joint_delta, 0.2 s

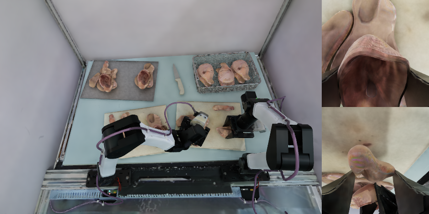R joints -4 76 39 -53 -8 85, 191 -262 47, 3 14 -99, -100 -1 -3, 57. L joints -73 113 58 12 -31 -23, 209 -108 28, 69 -44 -58, -56 -83 -4, 76. Camera -200 16 931, 53 4 -85, -2 -100 -6

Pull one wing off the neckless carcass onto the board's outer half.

R494516461531459478481 L500507496448505494478
